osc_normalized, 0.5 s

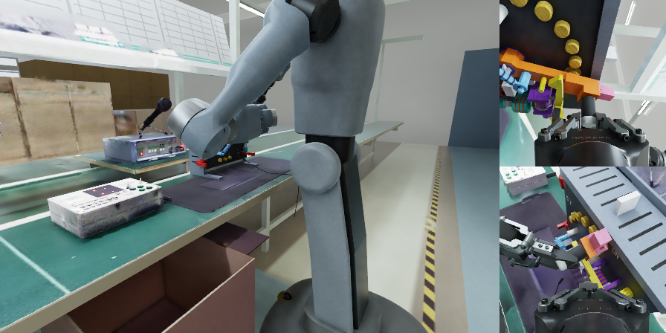R 440 -172 241, 25 44 -86, 89 -46 3, 0. L 429 -136 266, 71 -70 4, 2 9 100, 22. Camera -273 801 309, 57 -79 -24, -81 -59 0

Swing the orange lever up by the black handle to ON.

[-0.006, 0.007, -0.045, 0.000, 0.000, 0.000, 1.00, -0.001, -0.027, -0.007, 0.015, -0.009, -0.010, 1.00]
